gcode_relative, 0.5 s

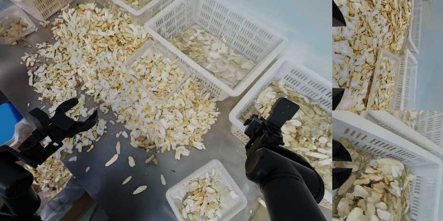R 646 -382 192, 68 -12 -72, -17 -98 0, 11. L 471 227 186, 95 -14 -29, -14 -99 2, 94. Camera 312 -155 815, 36 15 -92, 38 -93 0

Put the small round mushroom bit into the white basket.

T1 G91 G1 X4.3 Y-1.1 Z-11.4 A0.0 B-0.1 C-0.1 S21.8
